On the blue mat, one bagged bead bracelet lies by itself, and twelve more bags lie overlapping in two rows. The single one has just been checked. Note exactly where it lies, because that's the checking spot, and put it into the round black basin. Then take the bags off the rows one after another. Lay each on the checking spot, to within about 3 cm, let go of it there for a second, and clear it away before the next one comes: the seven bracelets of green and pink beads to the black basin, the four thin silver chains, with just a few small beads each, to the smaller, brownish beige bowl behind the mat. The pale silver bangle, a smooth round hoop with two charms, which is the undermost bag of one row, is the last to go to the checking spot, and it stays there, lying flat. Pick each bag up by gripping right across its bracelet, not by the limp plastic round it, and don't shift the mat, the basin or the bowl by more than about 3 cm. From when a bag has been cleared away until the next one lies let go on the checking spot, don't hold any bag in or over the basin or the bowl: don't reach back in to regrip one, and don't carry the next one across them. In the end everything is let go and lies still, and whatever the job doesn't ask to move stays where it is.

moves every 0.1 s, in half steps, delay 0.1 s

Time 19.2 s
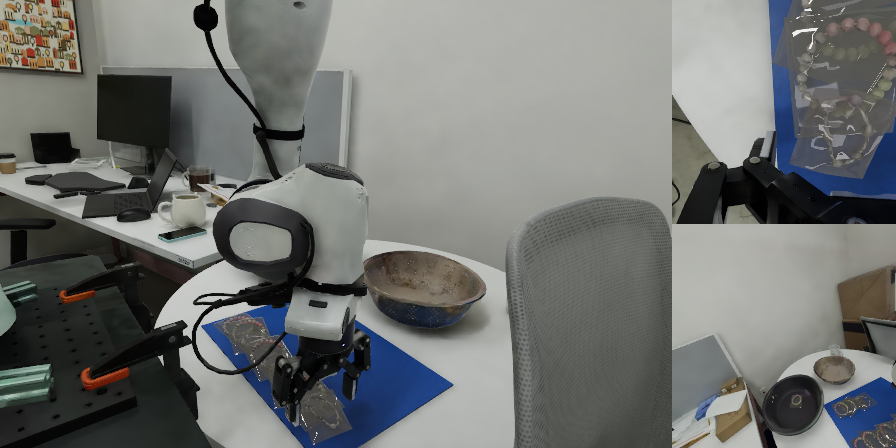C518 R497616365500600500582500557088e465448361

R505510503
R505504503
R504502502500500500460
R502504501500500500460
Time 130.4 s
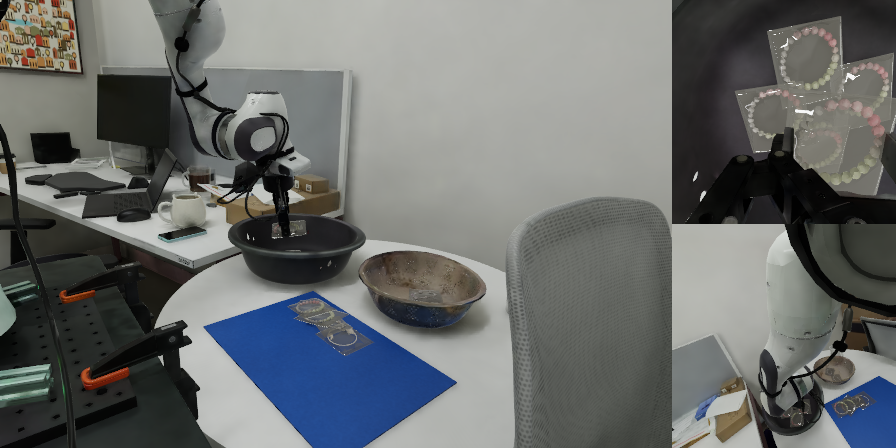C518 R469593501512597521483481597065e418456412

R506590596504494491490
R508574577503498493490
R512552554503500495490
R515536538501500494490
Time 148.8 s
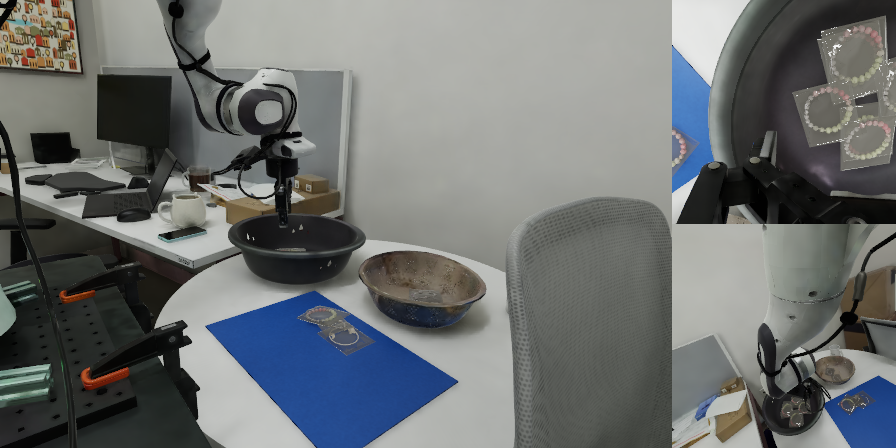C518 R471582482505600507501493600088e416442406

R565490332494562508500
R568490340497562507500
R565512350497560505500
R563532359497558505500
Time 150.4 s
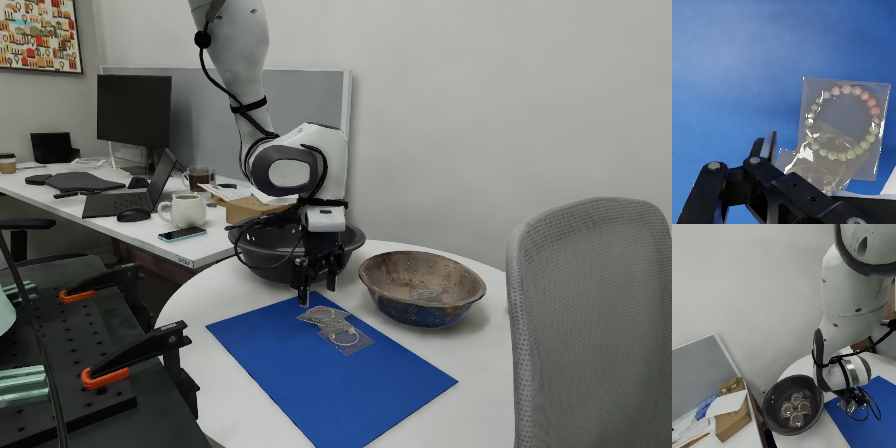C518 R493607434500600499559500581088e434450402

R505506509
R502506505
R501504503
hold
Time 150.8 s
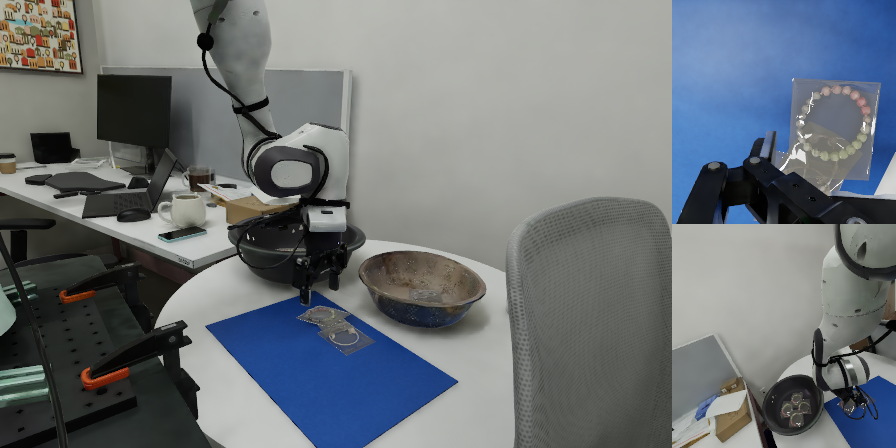C518 R494607435500600500561500580088e435451402

hold
hold
R496498498
R497498497
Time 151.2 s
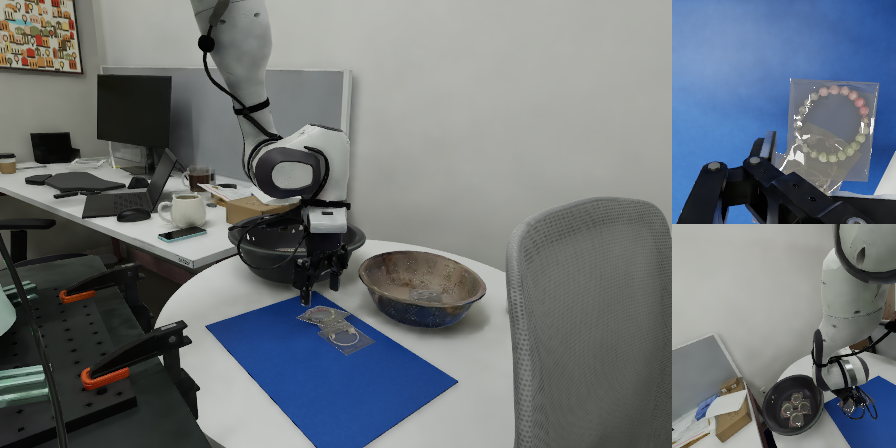C518 R494607435500600500561500579088e435451402

R497498497
hold
hold
hold
R503510499500502500500
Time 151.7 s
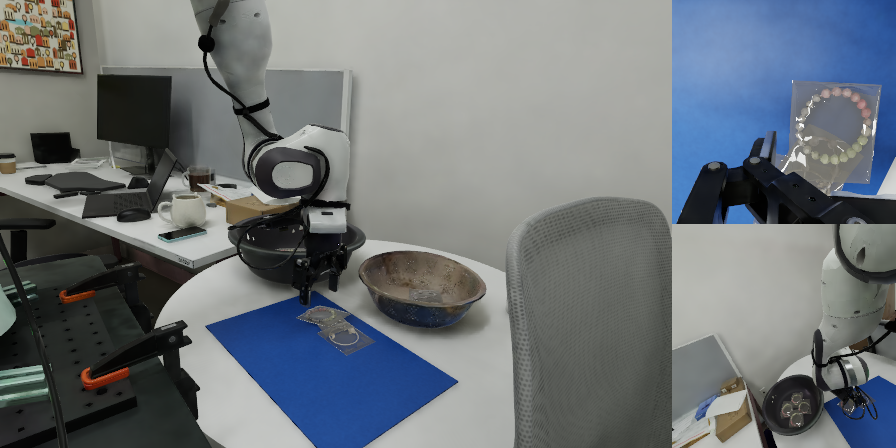C518 R493608435500600500560500580088e435451402

R503522499500506500500
R504540502500510500500
R505558503500512500500
R506560505501508498500
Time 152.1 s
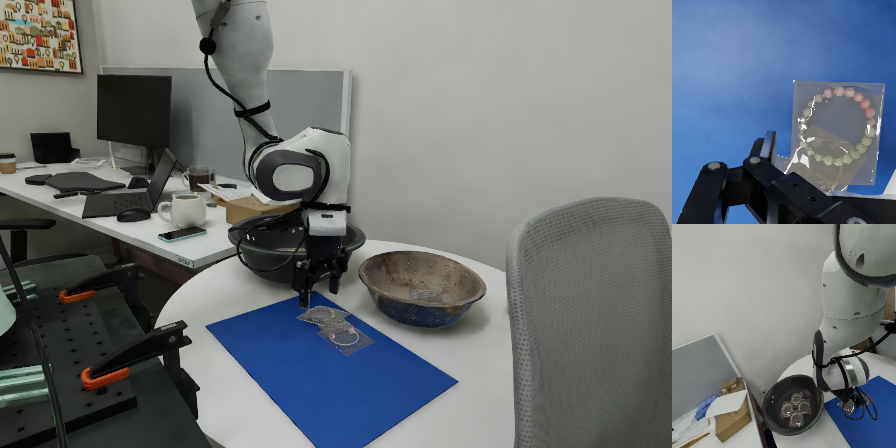C518 R493610434499600499563501578088e436453403

R508556506501506498500
R509538509
R509524509504504495500
R508512510504502495500
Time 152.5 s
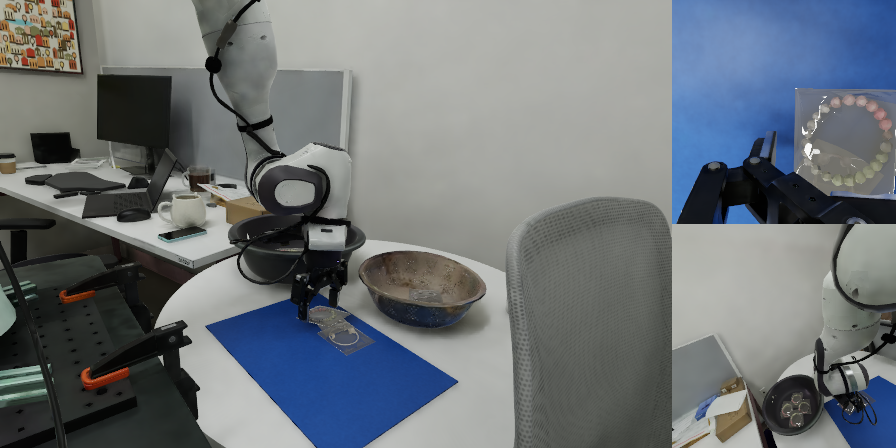C518 R493616434498600498564503577088e438458404

R507506510504502495500
R507506508504502495460
R506506507504502495460
R506506505504502495460
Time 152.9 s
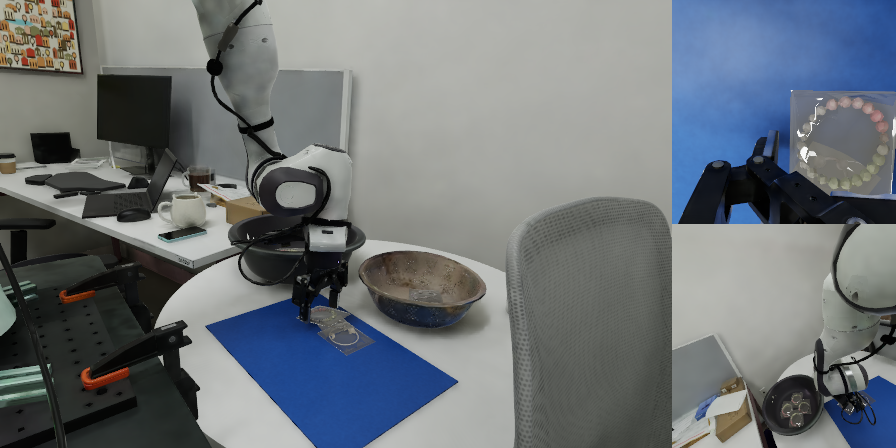C518 R494617435498600499565502576074e438459404

R504506502502502496460
R502488501501500498460
R503470499501498498460
R504434495500498500460
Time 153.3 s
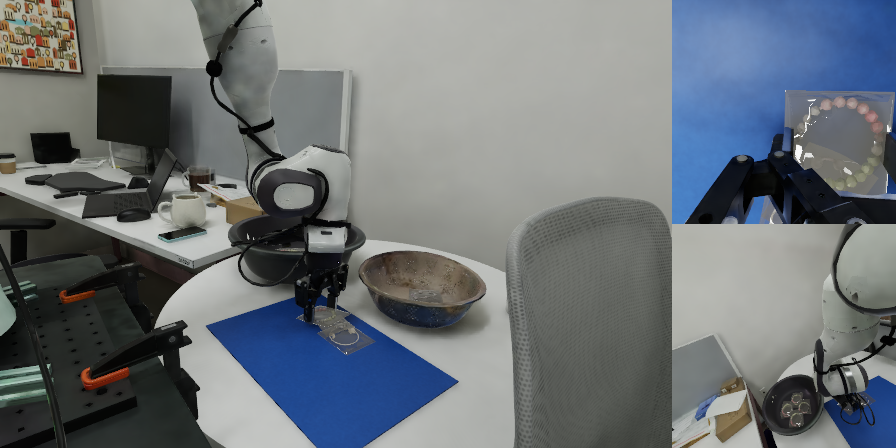C518 R494617435499600500566500575065e438458404

R504396491
R516390466
R521396441
R537432400496496505490
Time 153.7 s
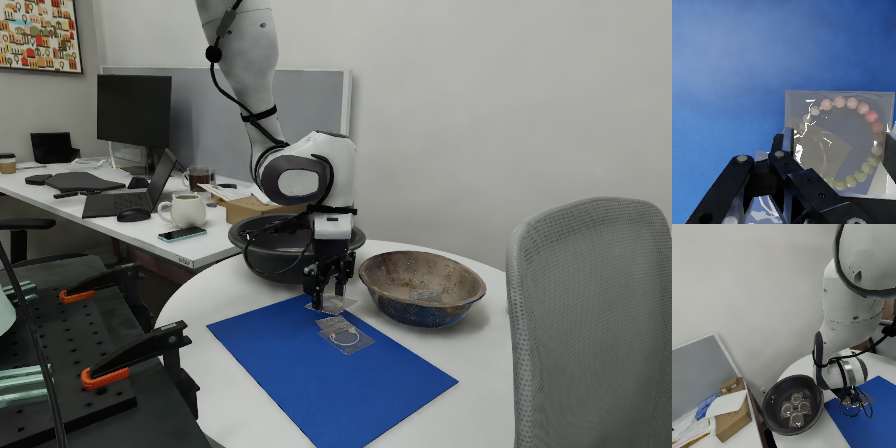C518 R500607435503600502566497575065e438453401

R554466369495496506490
R571492348496496509490
R582506342497496507490
R581514355499496506490
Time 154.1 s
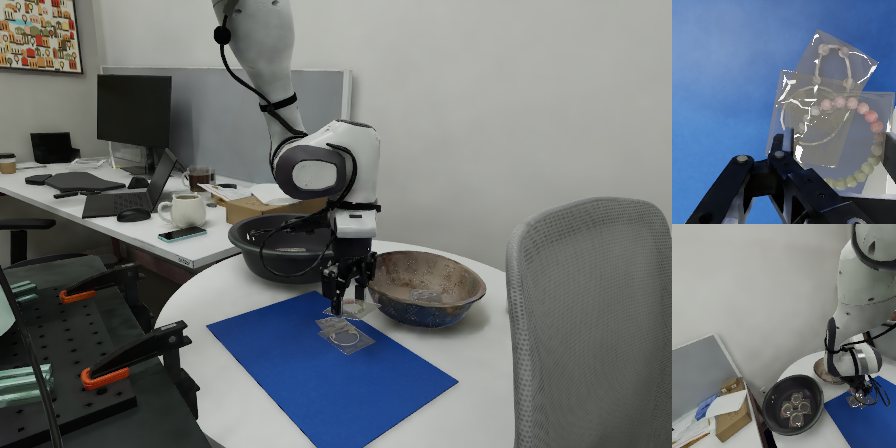C518 R512604415503600500566498575065e444450394

R575524372499496506490
R559536406499494506490
R550546431500494504490
R530550463500494504490
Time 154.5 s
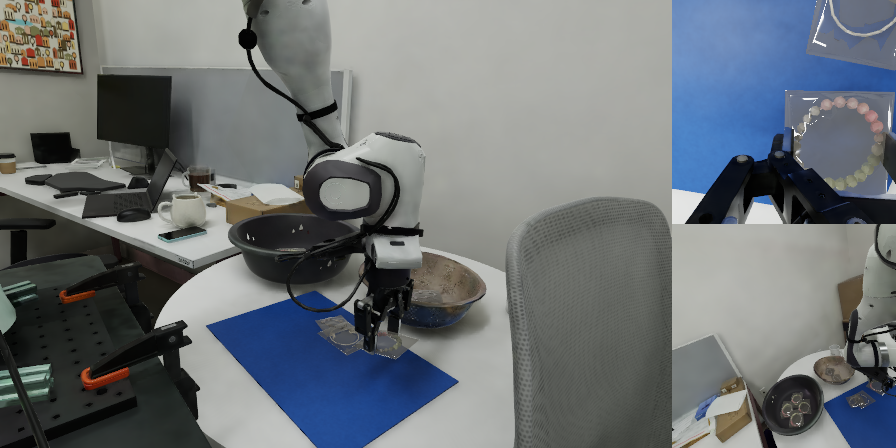C518 R522608397502600500567499574065e453452387

R516550485500494504490
R507540499498494504490
R504532506499494502490
R504518506
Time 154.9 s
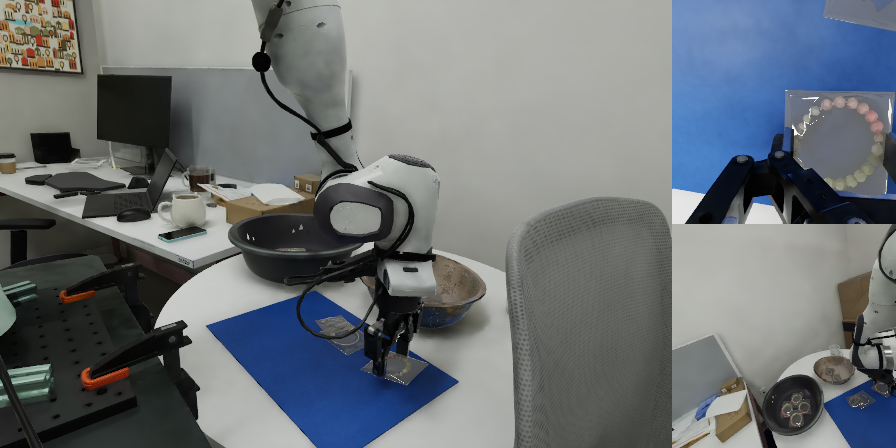C518 R525615393500600500567500575065e458458384

R503506503
R504500502
R504496502
R503498499500496500523
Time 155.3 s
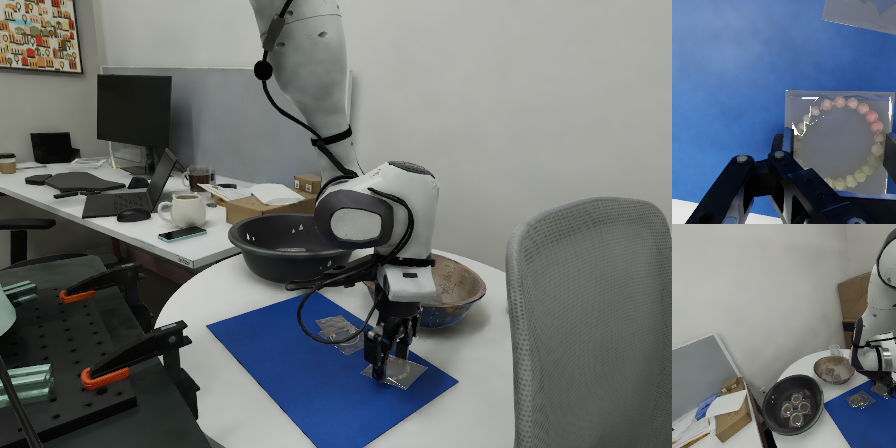C518 R525617394500600500566500575065e459460385

R501498498499496502523
R501498498499496502523
R501498498499498502516
R502502496499492502506
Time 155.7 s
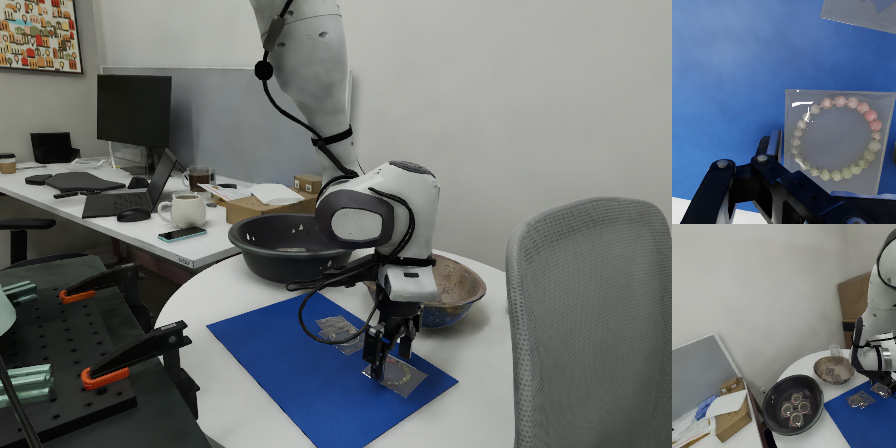C518 R526616394500600501565499576088e459460385

R503506495499486502500
R503506495499488502500
R502506496499492502500
hold
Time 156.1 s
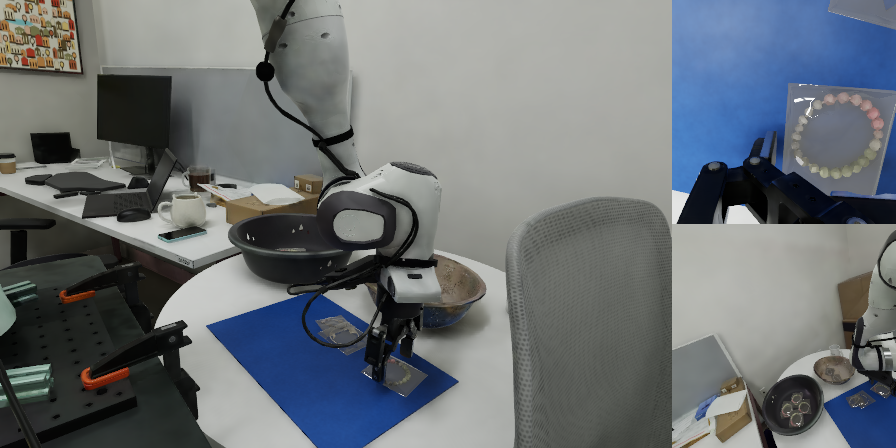C518 R526617393500600500562500579088e459461384

hold
hold
hold
hold
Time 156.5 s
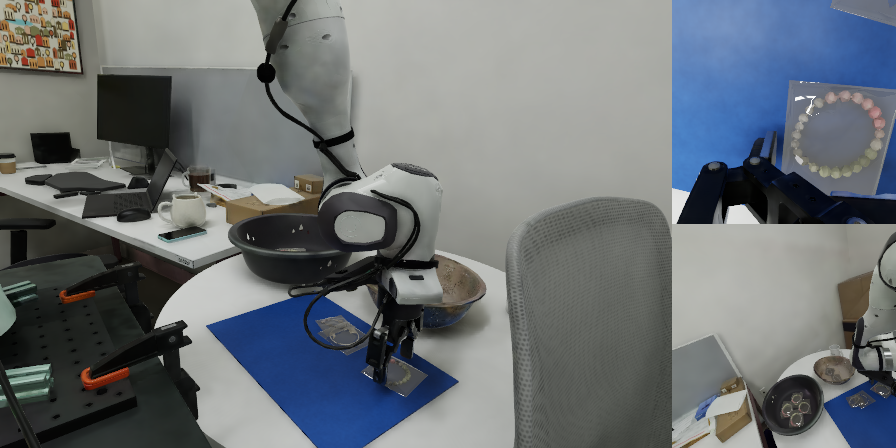C518 R526617393500600500561500579088e460461384

hold
hold
hold
R498500499500502500460
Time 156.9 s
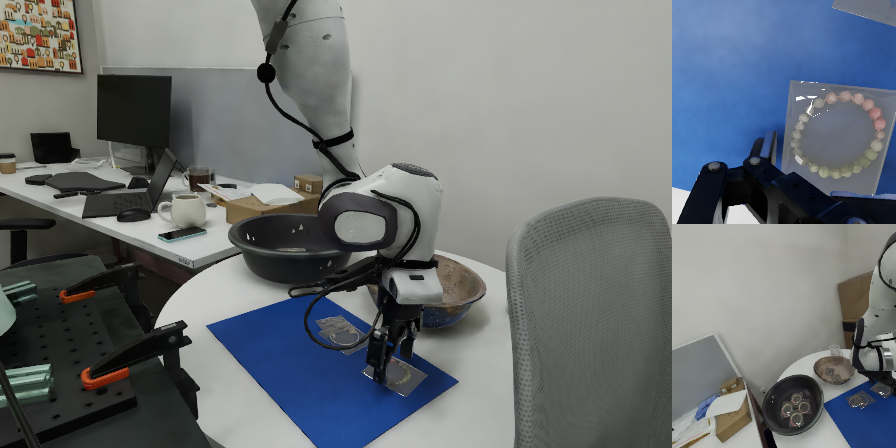C518 R526617393500600500560500580088e460461384

R497500501500502500460
R497500501500502500460
R497500501500502500460
R497484501500502500460
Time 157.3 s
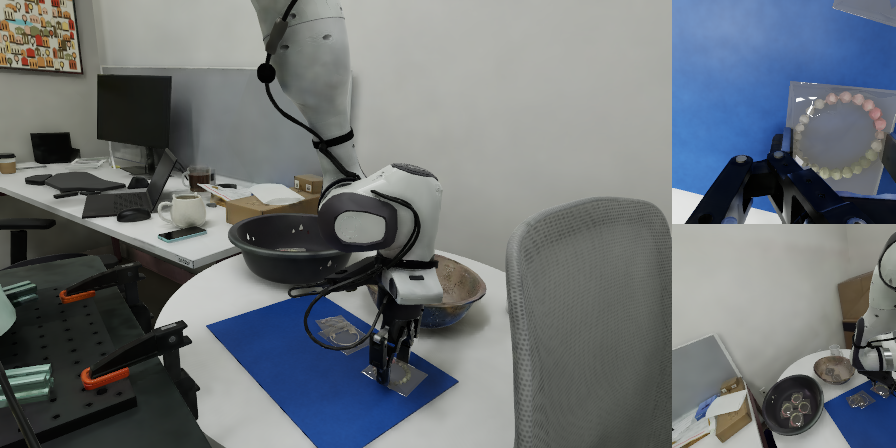C518 R526617393500600500560500580065e460461384

R497466501500502500460
R491432515500502500460
R481398531
R461370561499496502490
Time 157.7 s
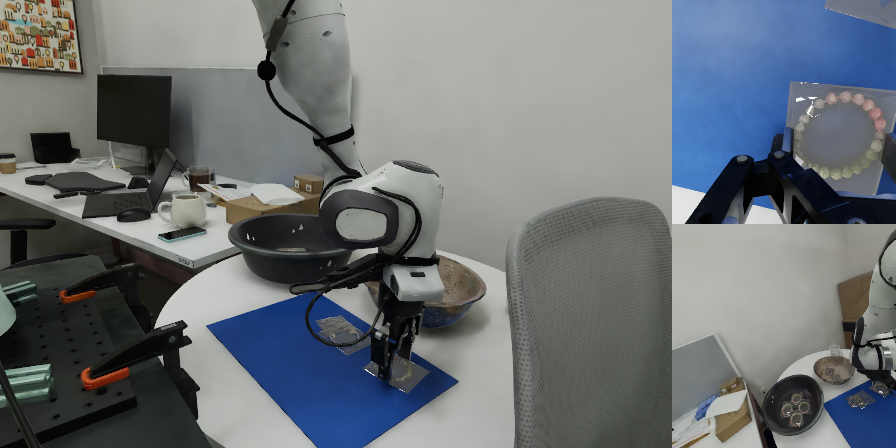C518 R527615395501600501561499580065e458459384

R442354583497490501490
R423352603498480499490
R415358608498474499490
R408368607498468499490
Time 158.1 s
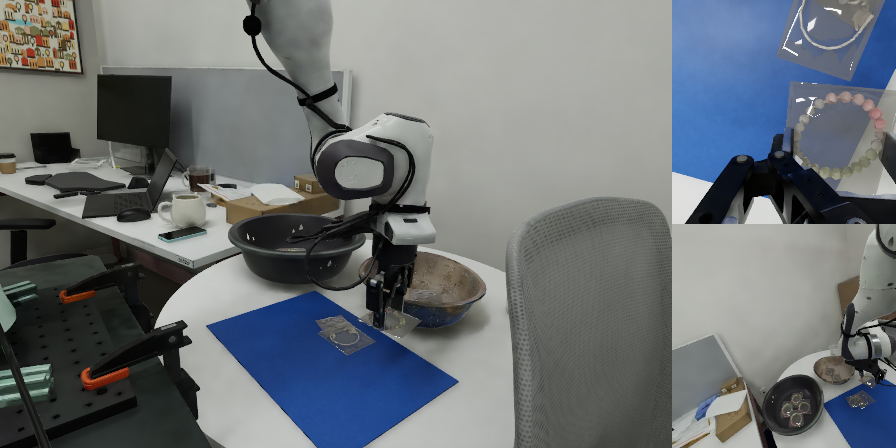C518 R523598409501600502555498584065e449447387

R412376605499464497490
R413392607499462497490
R411406611499458497490
R409428619500456496490
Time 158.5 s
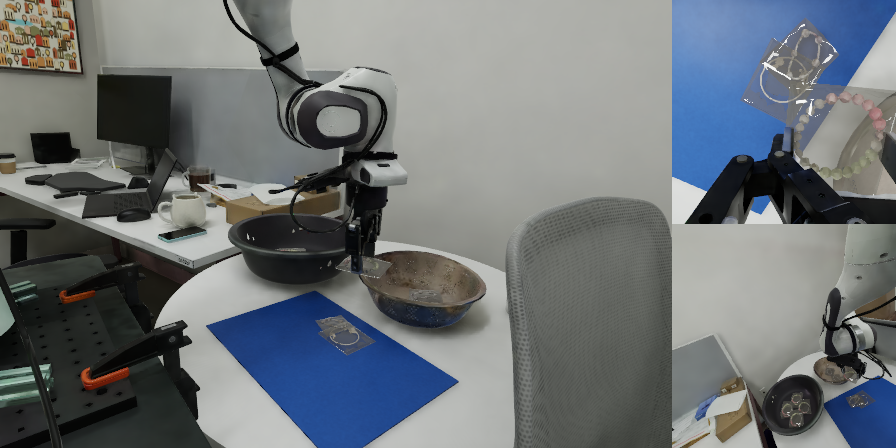C518 R510580432502600503535497594065e436436390

R409446625500454496490
R406466631500452496490
R407478638500450496490
R412486642502450496490
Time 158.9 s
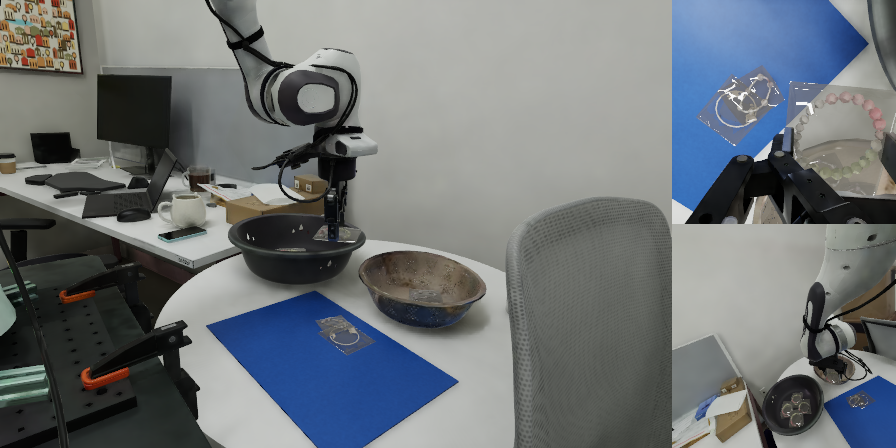C518 R499575450504600504514496599065e429433393

R419492645502450496490
R425510646500450496490
R431526649500450496490
R445568633500454496490
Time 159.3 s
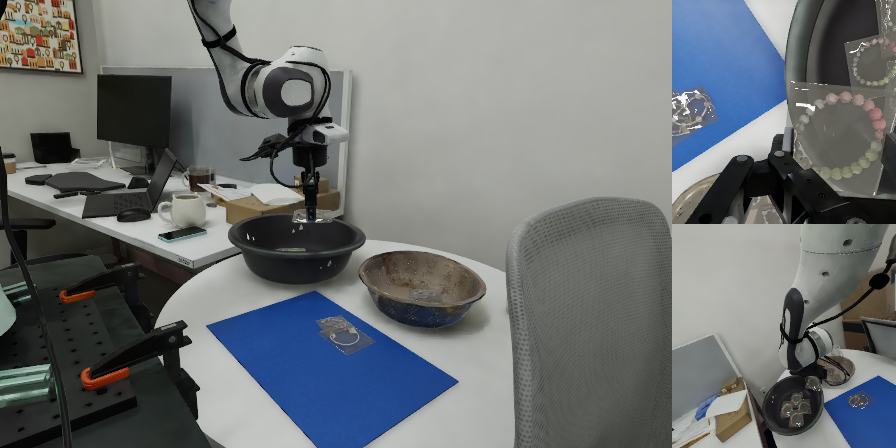C518 R483573475504600507488494599065e424437399

R458604619500456496490
R481638584500460496490
R501660560501464494490
R515654544503474495490
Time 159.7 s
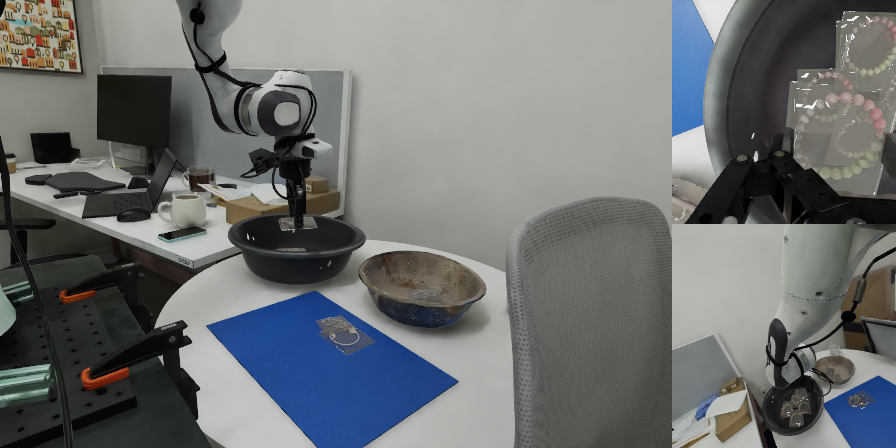C518 R476589487503600506469495595065e424450407

R521640536504484495490
R520608533504490495490
R518582533506492496490
R512554530506494496490
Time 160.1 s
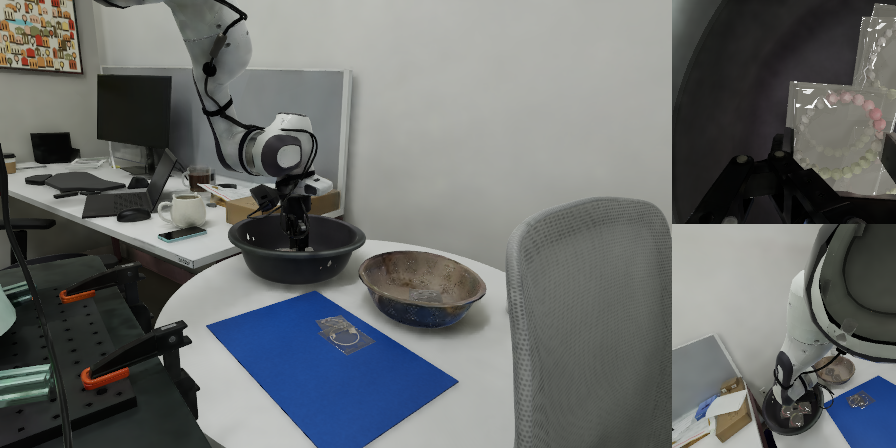C518 R477606489504600505465496594065e427464412

R509538528506494496490
R507520523506494496490
R506510520506494496490
R503504517506494496490
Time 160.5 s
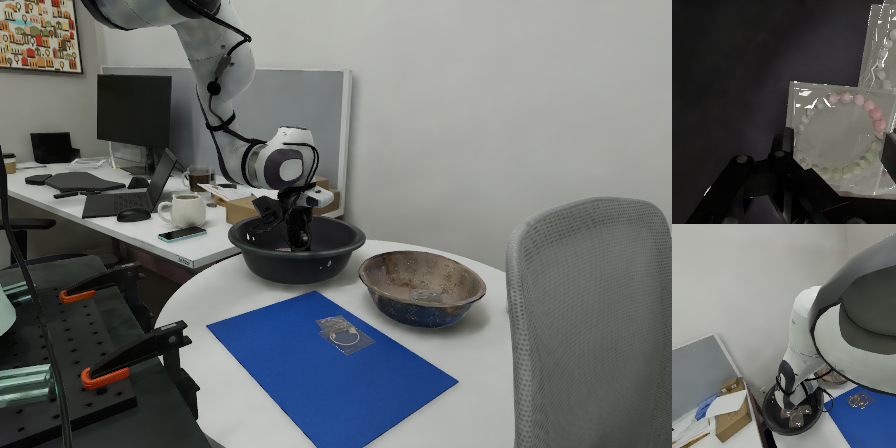C518 R478612490504600506465496593065e428471413

R502502514505494498490
R500502513505494498523
R501502512505494498523
R500504509503496497523
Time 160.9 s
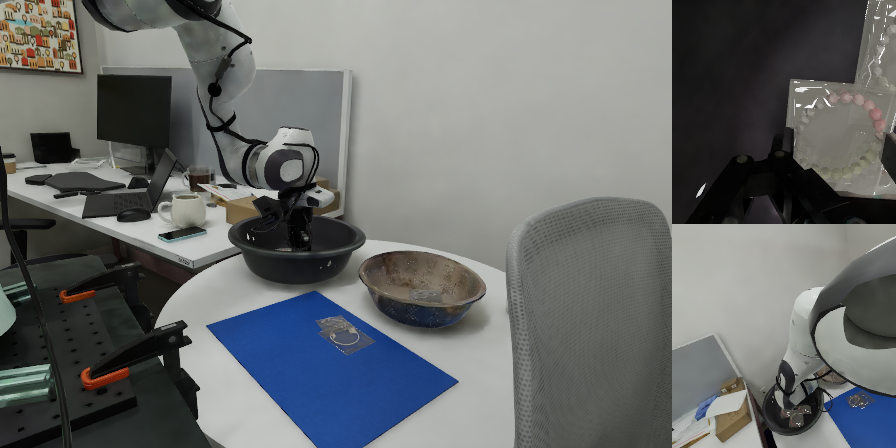C518 R479612492504600507463495593072e428471413

R500504504503498499516
R500502504501498498506
R499500502
hold
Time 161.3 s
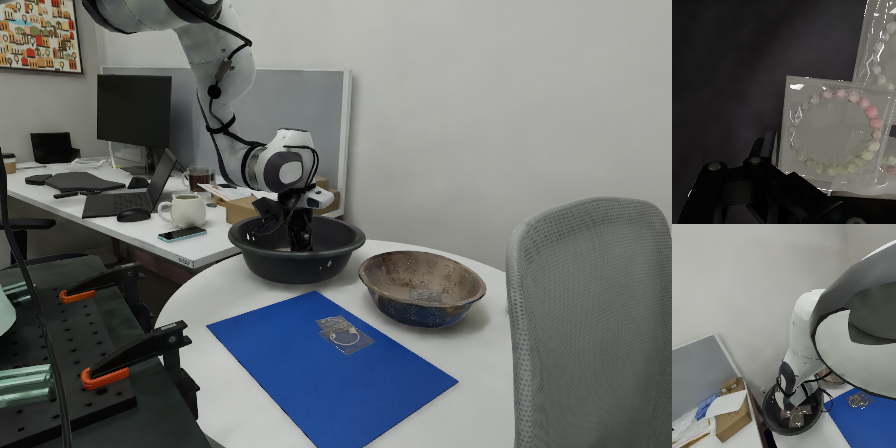C518 R479613492505600508462494592088e428472413

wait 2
R498488499
R496476498
R495450496500504500500
R493424490
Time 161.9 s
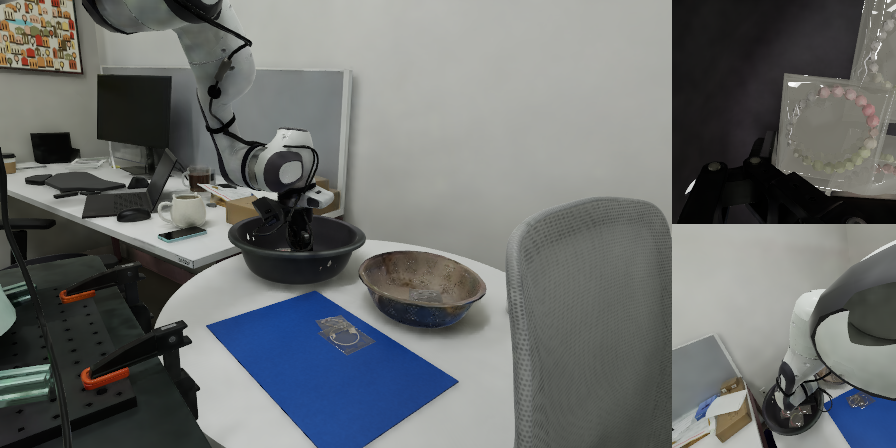C518 R479612493505599509462494592088e428471413

R492390479498520504500
R489364466496534505500
R491354439493550506500
R491354414491562509500
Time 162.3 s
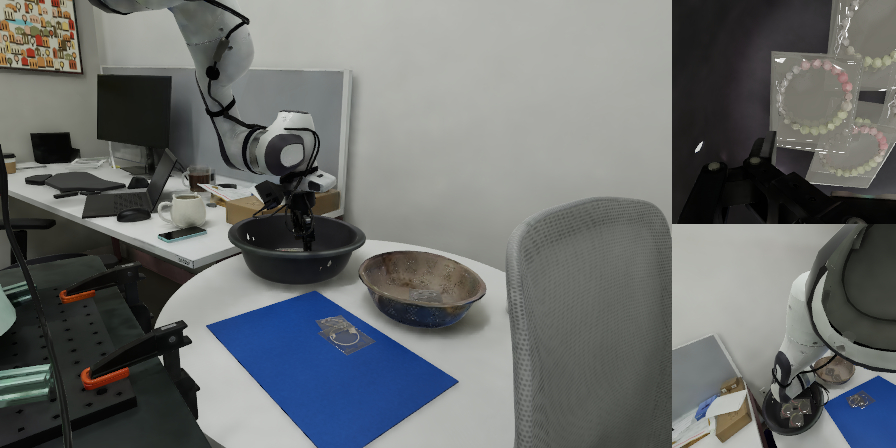C518 R481598495507599511471492595088e426461411

R498378380490572511500
R506402355491578514500
R514438337491582514500
R519464330493586515500
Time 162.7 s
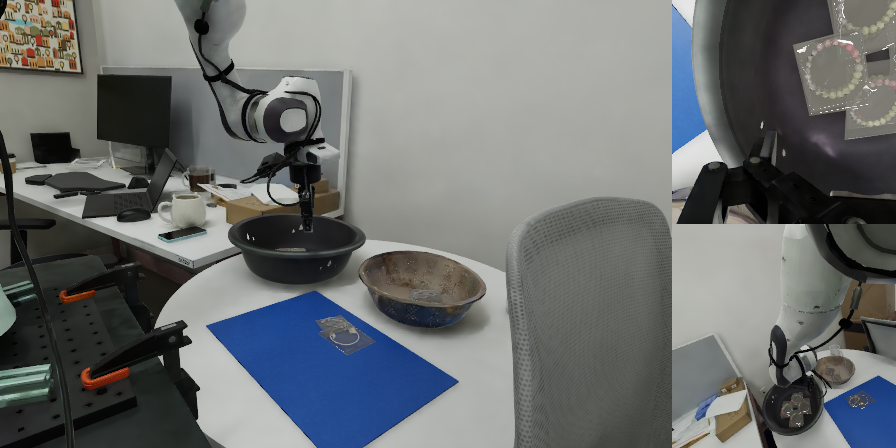C518 R486583481507599507505492600088e423448407

R518490332494588513500
R519504341497588512500
R518522352498586510500
R520536362500584509500
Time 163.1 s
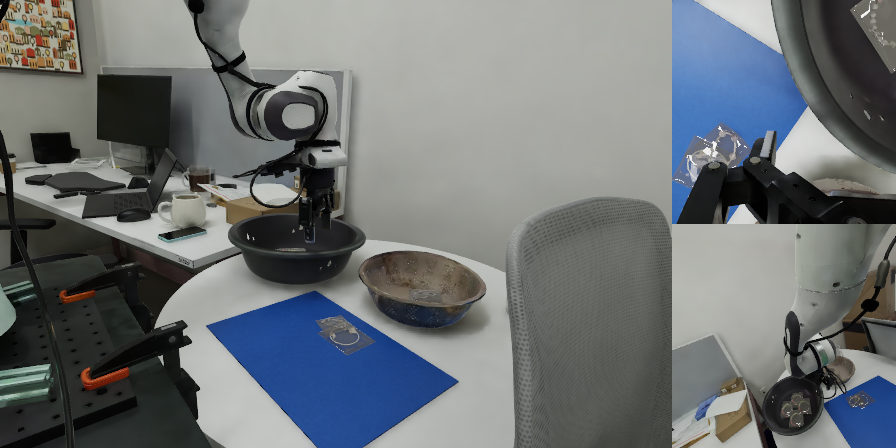C518 R492585459505600502545496589088e424442403

R520552371500580509500
R523566380501576507500
R523574394499570506500
R521580408500564504500
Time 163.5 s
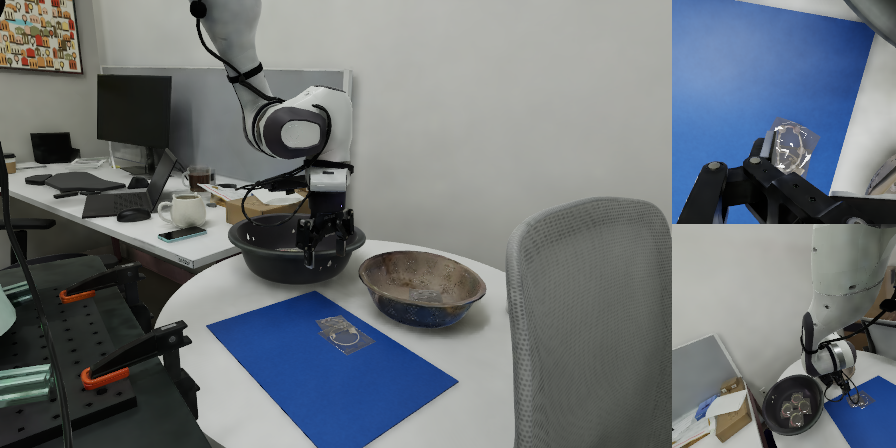C518 R497594440501600500574499567088e429444402

R514574427501546503500
R511566443501532503500
R505548460502520501500
R505534476504514502500
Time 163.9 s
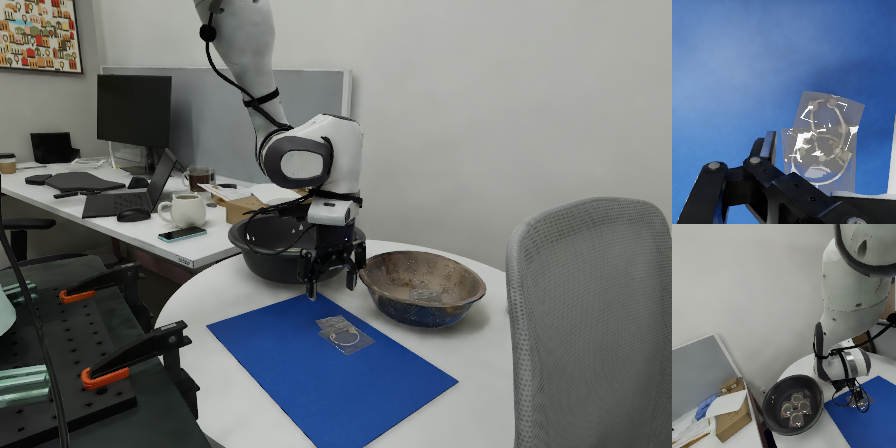C518 R499604429500600499584500555088e434449402

R502516492504510502500
R502506501504508502500
R500500504504506502500
R499498506504506502500
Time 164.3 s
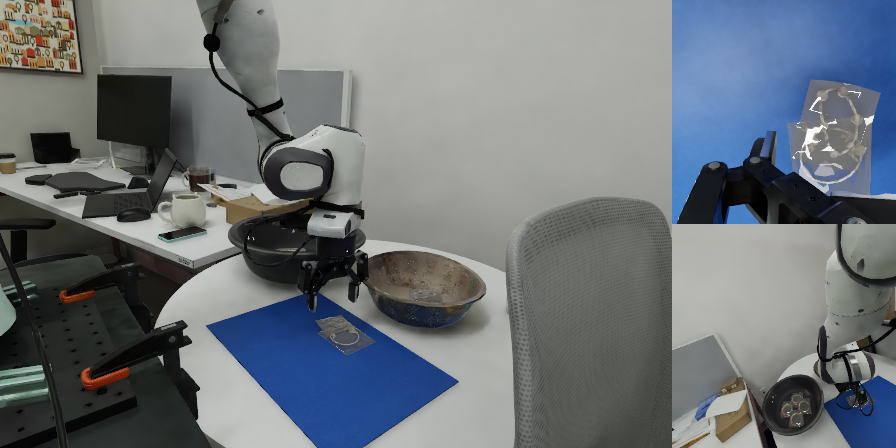C518 R500607426500600498585500552088e436451402

R497500505504506502500
R496500505504506502500
R497500503
hold
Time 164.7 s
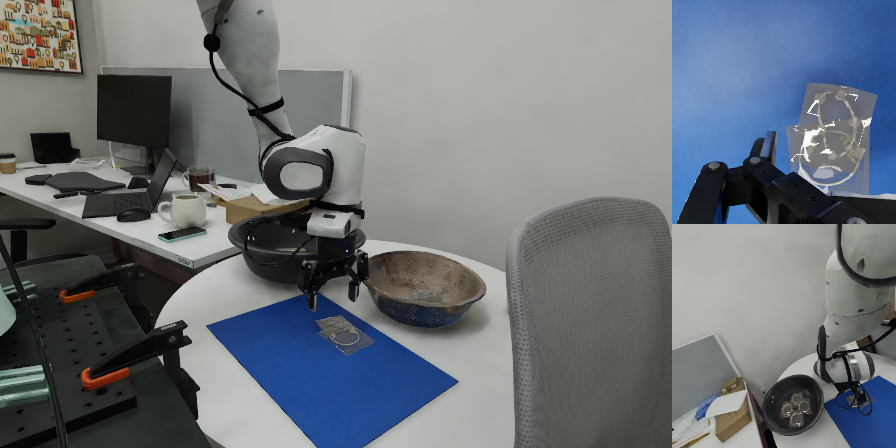C518 R500607427500600499586500551088e436451402

hold
hold
hold
hold
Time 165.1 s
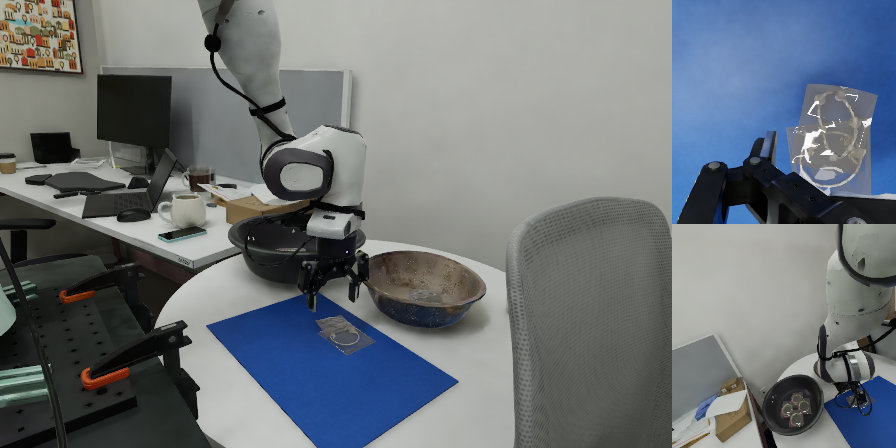C518 R500607427500600500587500550088e437451401

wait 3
R500508500500500500484
R502520501500500500484
R503540503500500500487
R505556503
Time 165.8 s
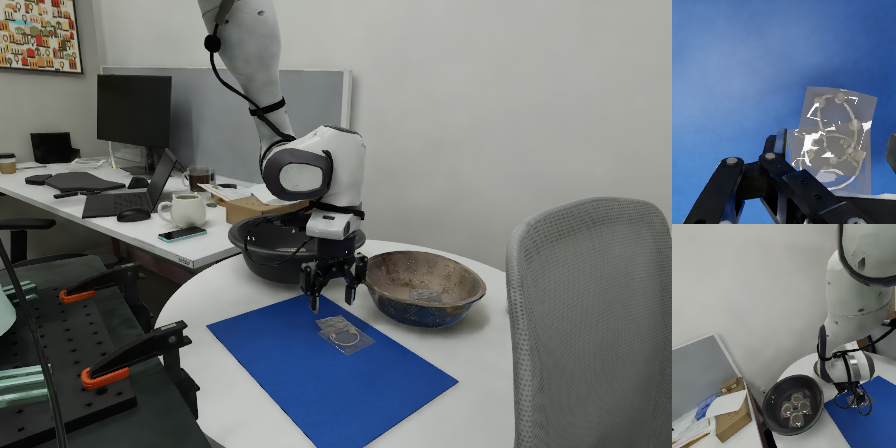C518 R500608428500600501587500549071e437453402

R508560502
R511558501
R510542502
R510526502
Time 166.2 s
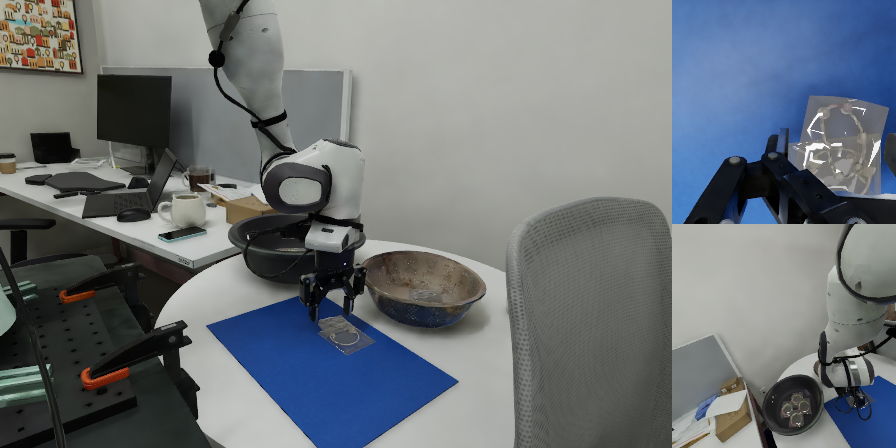C518 R500614428499600500587500549071e439456402

R509516504
R507510503
R506508501500500500460
R504510500500500500460
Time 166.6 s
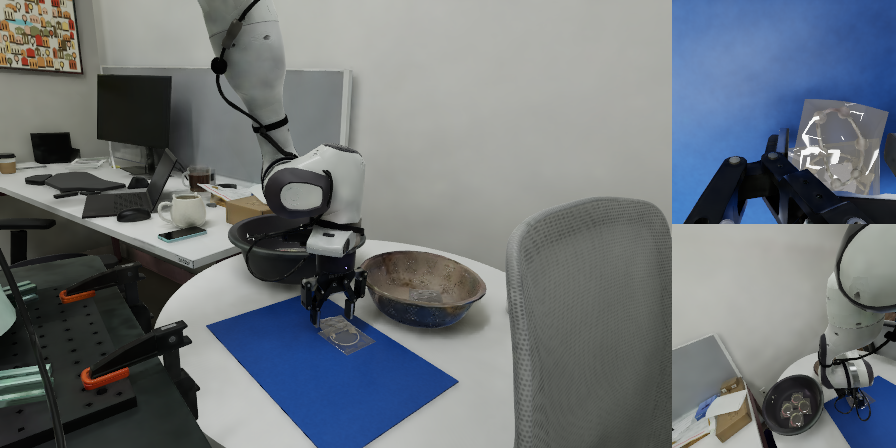C518 R500615428500600500587500549068e440458403

R503510497500500500460
R501508498500498500460
R501508498500498500460
R501508498498500499460
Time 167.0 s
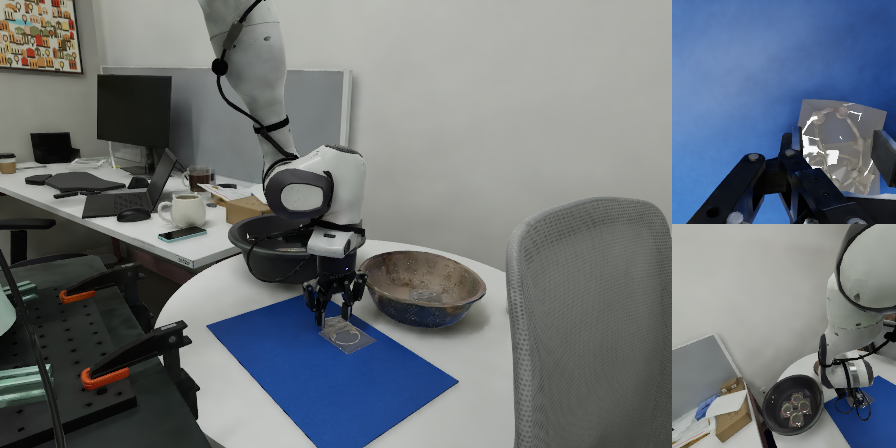C518 R501616428500600501587500549054e440459403

R503492493498500499460
R508476488
R518440475
R526404463
R538392443
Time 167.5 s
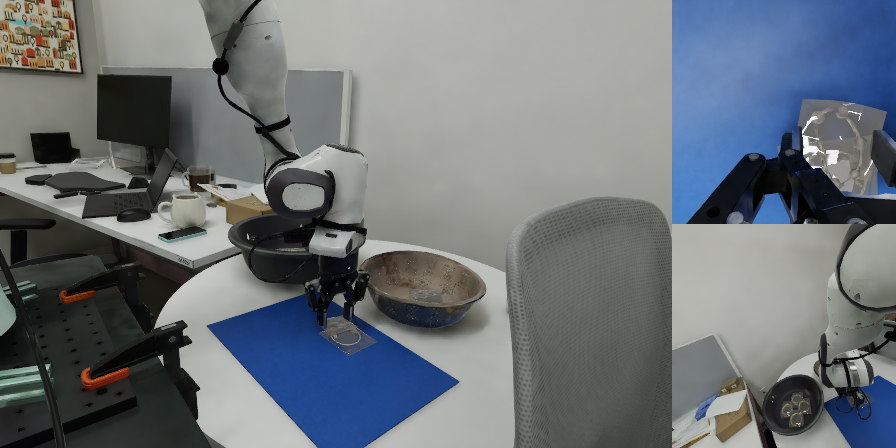C518 R503614427501600501587499549054e440458402

R534390427
R542426400498498508490
R552462379498498508490
R559494369498498510490
